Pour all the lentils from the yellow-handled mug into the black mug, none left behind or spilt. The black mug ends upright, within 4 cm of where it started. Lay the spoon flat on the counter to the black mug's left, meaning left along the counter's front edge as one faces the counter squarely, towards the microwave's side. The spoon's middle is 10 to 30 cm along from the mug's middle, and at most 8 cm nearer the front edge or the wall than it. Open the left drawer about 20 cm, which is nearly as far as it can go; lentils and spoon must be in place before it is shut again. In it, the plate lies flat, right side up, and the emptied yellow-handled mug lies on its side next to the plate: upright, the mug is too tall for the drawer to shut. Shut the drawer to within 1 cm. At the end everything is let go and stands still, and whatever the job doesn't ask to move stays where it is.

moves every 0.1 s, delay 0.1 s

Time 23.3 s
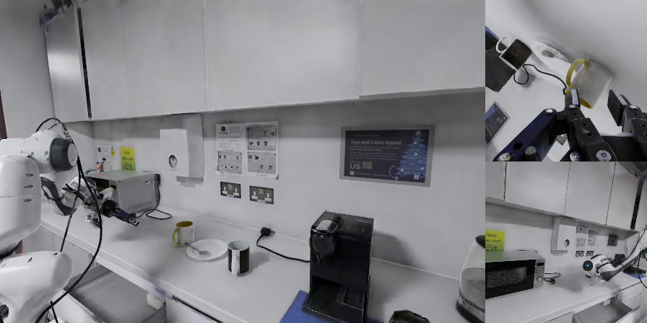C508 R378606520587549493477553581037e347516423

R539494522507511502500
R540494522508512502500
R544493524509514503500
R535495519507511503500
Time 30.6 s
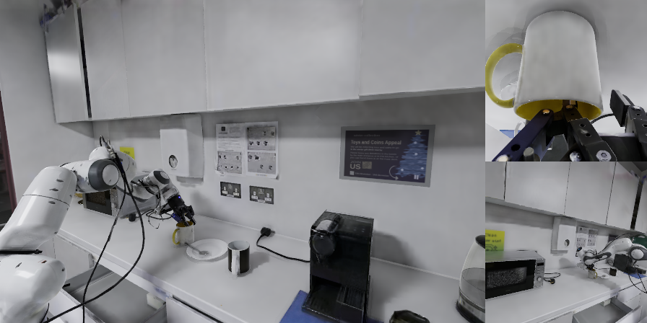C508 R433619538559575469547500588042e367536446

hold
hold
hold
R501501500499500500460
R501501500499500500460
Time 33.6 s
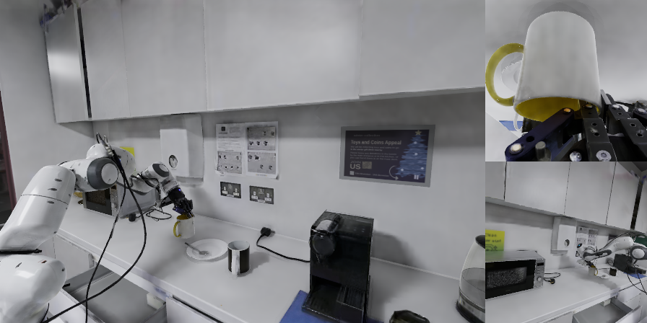C508 R433609538559574469546500589010e367535445

R498505498
R499504498
R500502499
hold
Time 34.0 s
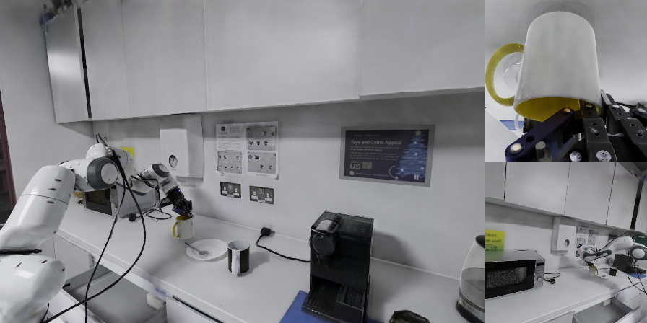C508 R433611537559574468546501589010e367534445

hold
hold
R509492495503505502491
R518485489506510504491
R529476480509516507491
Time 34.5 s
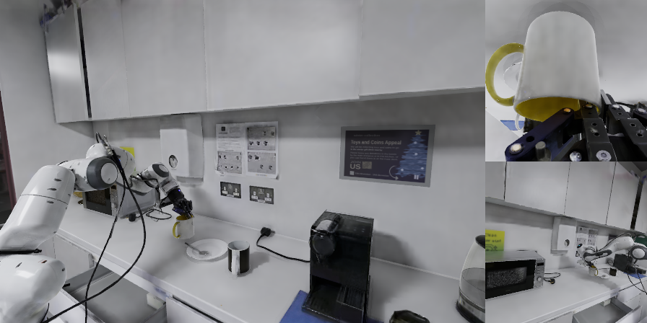C508 R434609537558575468548500588010e368533443

R536469475511521510491
R540465473511524511491
R539464474512524511491
R538465476512524511491
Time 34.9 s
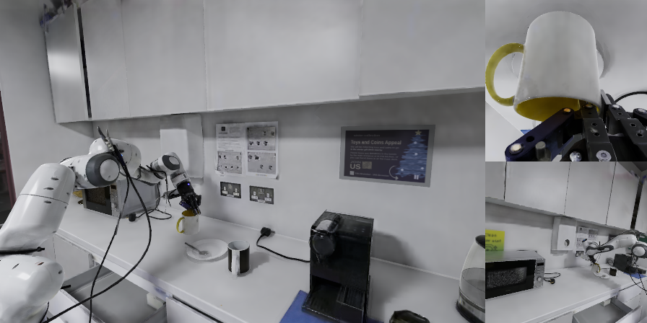C508 R447599527543584466566497575010e374531440

R536467478511524511491
R534472481511522511491
R534477483511521510491
R528485490510517508491
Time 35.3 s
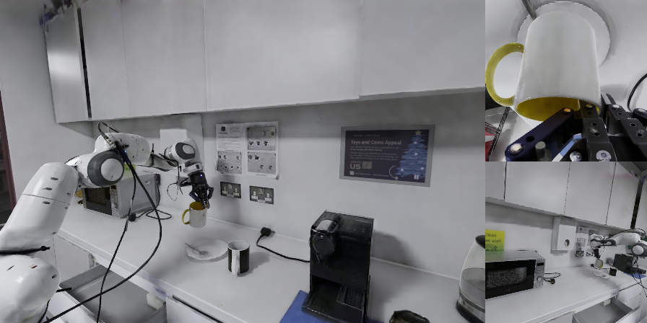C508 R458589518526591468581498559010e381529436

R529494489511516507491
R531501488512516506491
R530505489511515506491
R534508487513514505491
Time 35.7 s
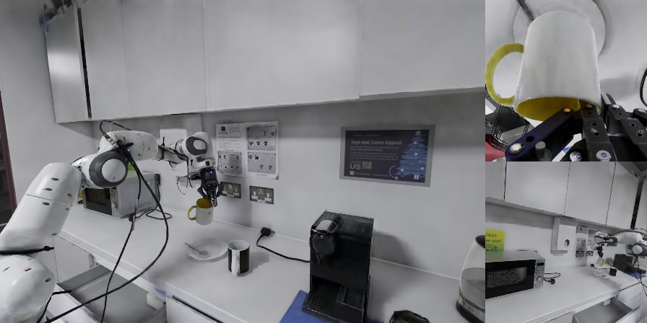C508 R467587511514595473588500547010e387529433

R536510487515514504491
R535512486516514504491
R535513482516514504491
R534514481517514505491
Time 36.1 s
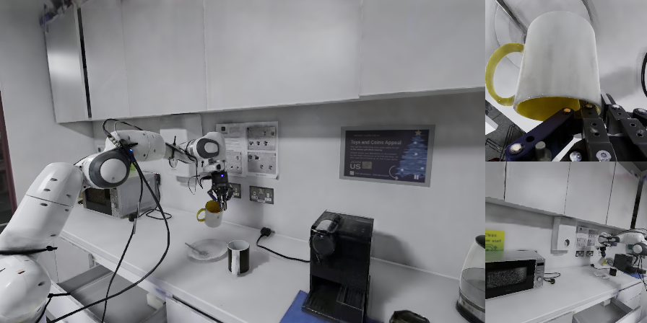C508 R479590506508598484593498536010e392528428

R533513481516514505491
R533513481517513505491
R534513481517513504491
R533512482517512504491
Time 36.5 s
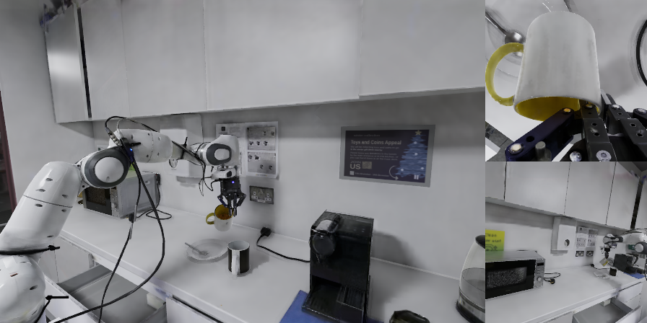C508 R490593498502600498597499523010e396526422

R531513481520510505491
R528514482523509505491
R519515484526506505491
R510515487528504504491
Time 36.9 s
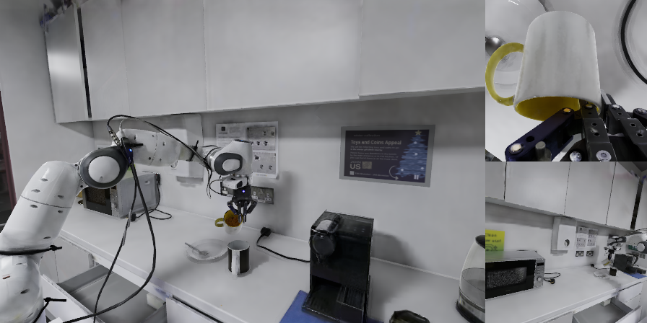C508 R499598491497598518599500514010e398524416

R502514490528502503491
R497512492529502503491
R496506493529502503491
R497500493529502503491
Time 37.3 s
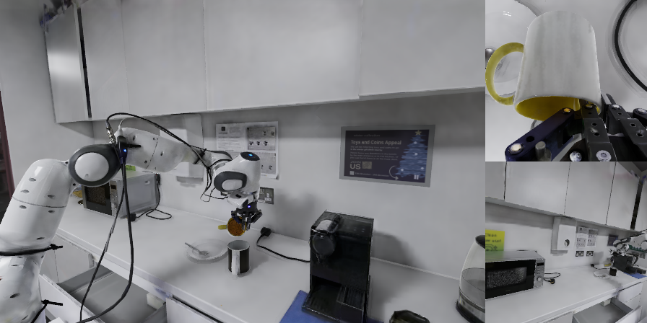C508 R500603488493589544599501514010e399521409

R499496493527502502491
R501493493525503502491
R503493495521503501491
R504493497519503501491
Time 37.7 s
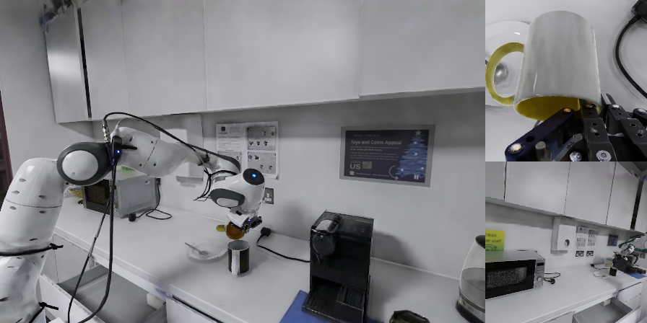C508 R499604485490575565599501515010e398519404

R504493498517503502491
R504493499517503502491
R503492498517502503491
R503492497517502503491
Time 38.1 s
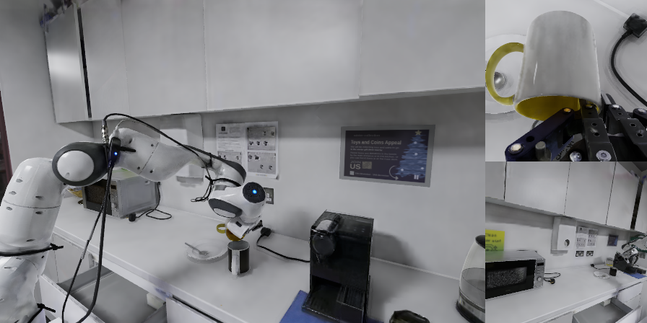C508 R500604484491565575599499513010e399518401

R503491496517502504491
R504492496517502504491
R505492497517501504491
R507493497517501504491
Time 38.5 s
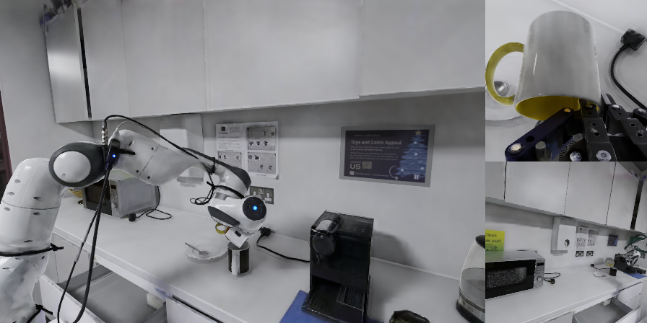C508 R498603483489552585599499513010e400518399

R508494498518501504491
R509496498518502504491
R510497497518502504491
R510498497518501504491
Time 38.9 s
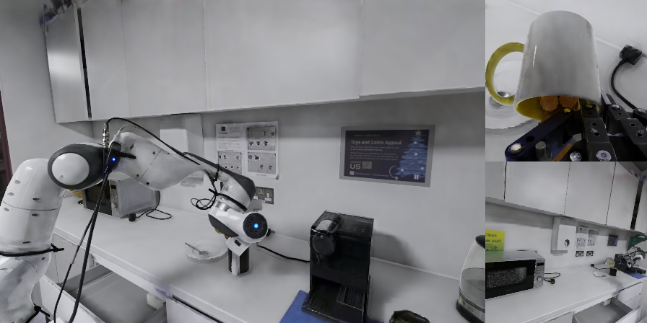C508 R498602482489541591599498513010e402519397

R511498497518501504491
R512498496518501505491
R512498496517502505491
R512499495517502505491
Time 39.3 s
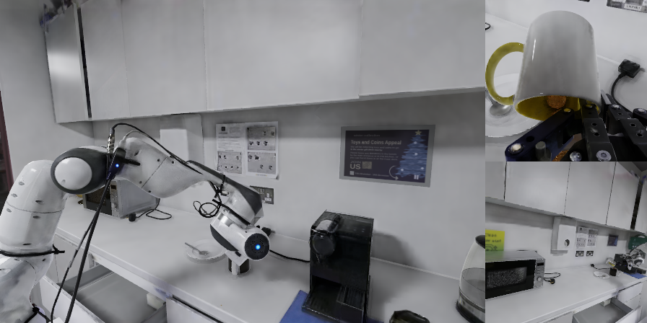C508 R498602481487527596599499514010e406522396

R512499496516502504491
R511499496515501504491
R511499497511501503491
R511499498508502503491
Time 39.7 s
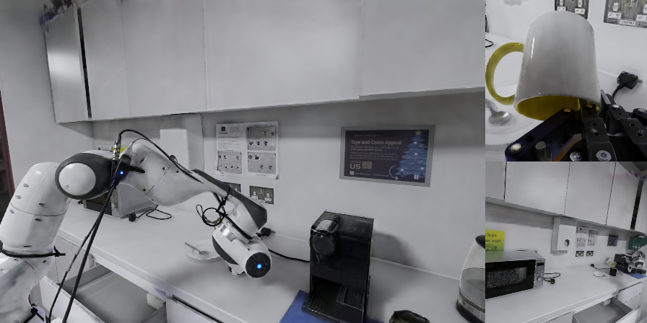C508 R498602480487515598599498514010e409524395

R512498499505502503491
R511497499504502503491
R511497499504501503491
R511497499504502503491
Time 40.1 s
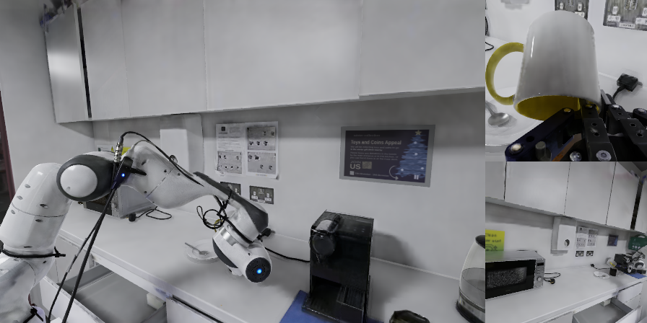C508 R498602480487513598599498513010e410525394

R511499498504501503491
R509500499502501502491
R507501500
R504501502
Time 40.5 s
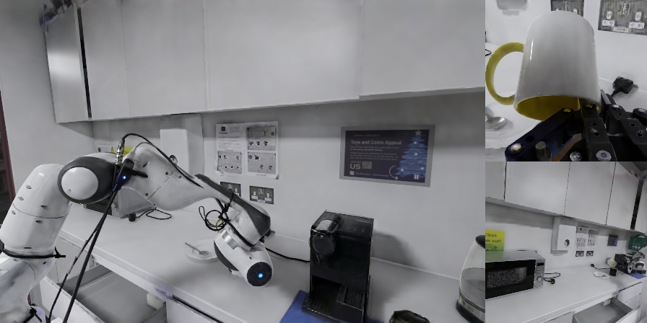C508 R501602479489511599599499512010e411525394

R501499503
R500499502
hold
hold
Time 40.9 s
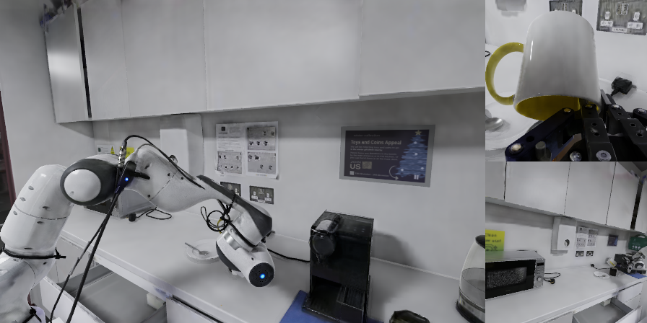C508 R501602480488510599599500512010e412526394

hold
hold
hold
R498496501494500500491
R498491503488500499491
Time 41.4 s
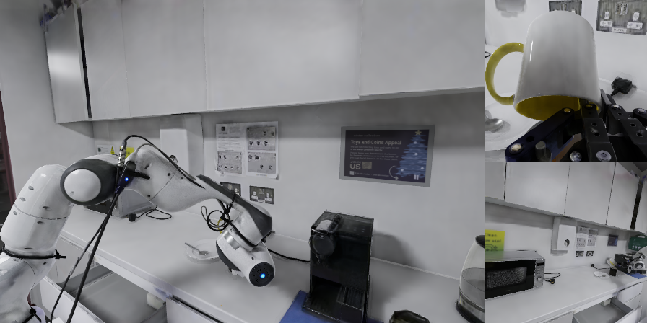C508 R501601480488510599599501512010e411526394

R497484506480500497491
R497478508473500496491
R495473509470500495491
R495471508469501495491
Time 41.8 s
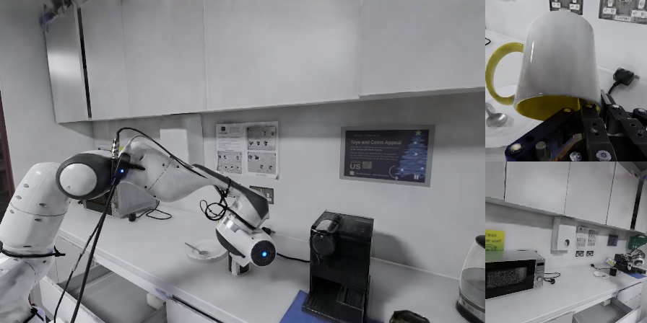C508 R501597482486530594599502514010e406522395

R481478505475499495491
R468487502480497495491
R462496499485495496491
R456504496489495497491
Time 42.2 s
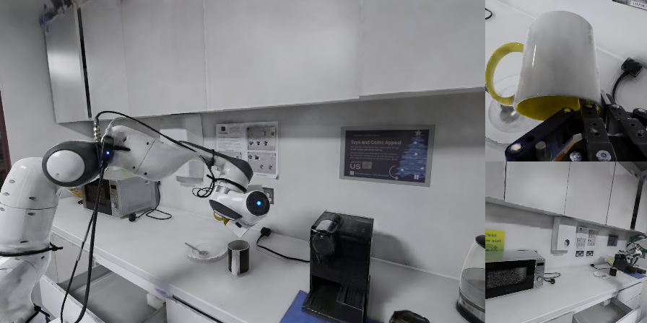C508 R494590486484550585598502518010e397516397

R452507494491494497491
R449508493493494497491
R458505493494496497491
R456503494495495496491
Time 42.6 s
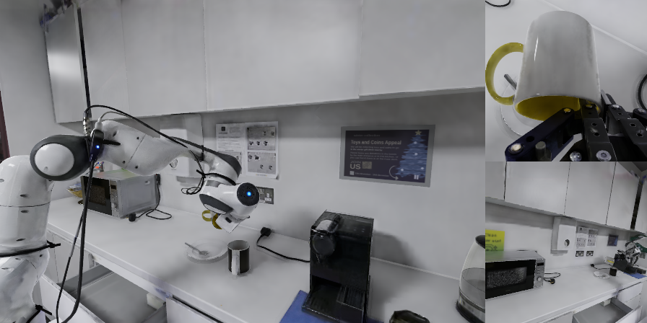C508 R482592486478554581597504524010e391513396

R453503494495494496491
R448503495495493496491
R456503495496494495491
R455502495496493495491
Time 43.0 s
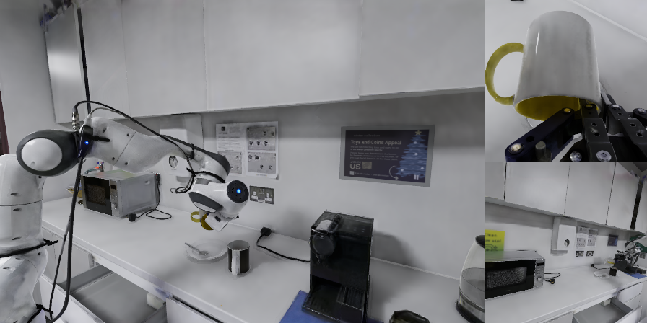C508 R469593487472557577595506530010e384510395

R453503494496492495491
R449503494496491495491
R457502494497493495491
R455502494498492495491
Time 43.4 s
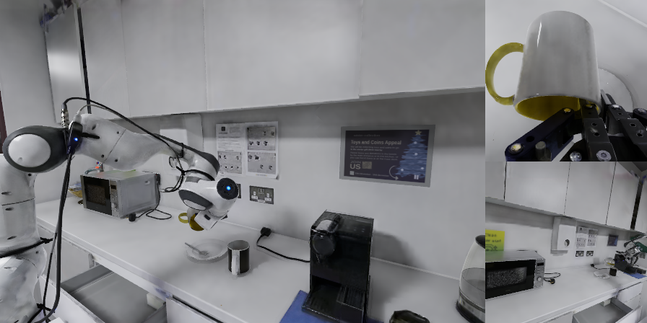C508 R457593488467559573593507536010e378508393

R453502494497492495491
R448503494497491495491
R456502494498492495491
R455501494498492495491
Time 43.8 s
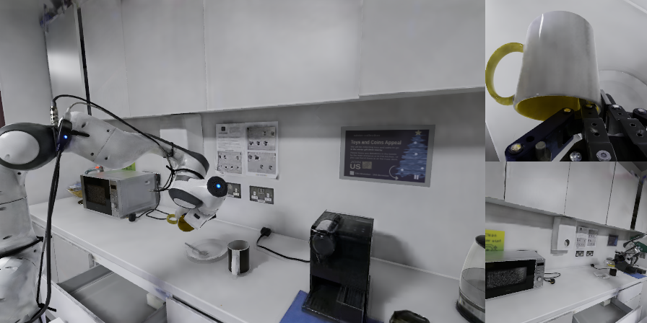C508 R446594488463561570591508542010e372506391

R454501493498491495491
R449502493497490495491
R457501493498492495491
R455501493498492495491
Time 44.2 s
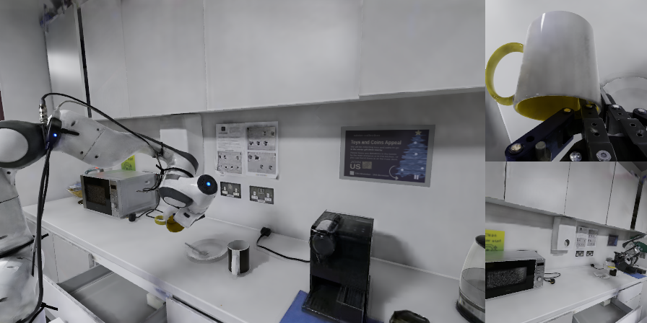C508 R433595489458563566587508548010e366505389

R454501493498491495491
R450502493497490495491
R459501493498492496491
R457500493498492496491
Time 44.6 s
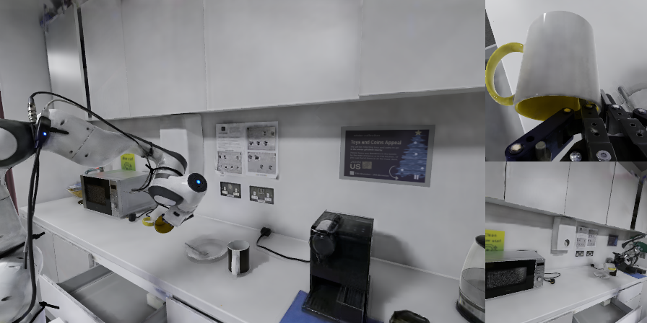C508 R421596489454565561583508555010e361505387

R455500493497492496491
R450501493497491496491
R458500493497493497491
R458501492497493497491
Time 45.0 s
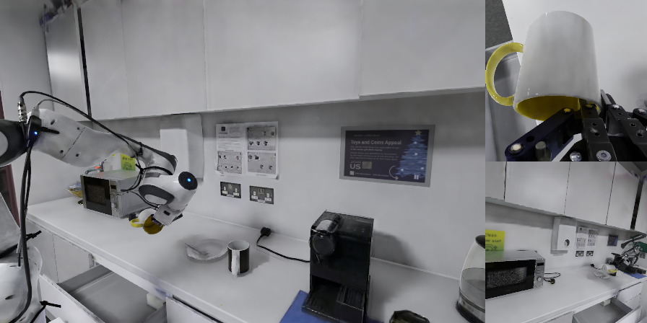C508 R407597490449566555579509561010e355504384

R457502491497493497491
R452503492497492497491
R460502492498493497491
R461506490498494497491
